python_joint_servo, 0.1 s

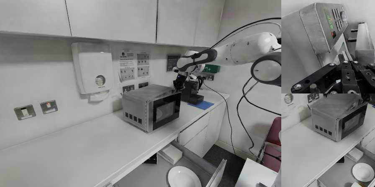R joints 27 14 -46 -97 20 123 -105, 674 -151 245, 32 1 -95, -93 18 -31, 0. Camera 136 648 534, 75 -59 -31, -62 -78 -1
arm.servo_j([0.472, 0.246, -0.803, -1.692, 0.347, 2.144, -1.834])
arm.gripper.move(0.000)

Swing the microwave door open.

arm.servo_j([0.536, 0.036, -0.823, -1.882, 0.213, 2.174, -1.751])
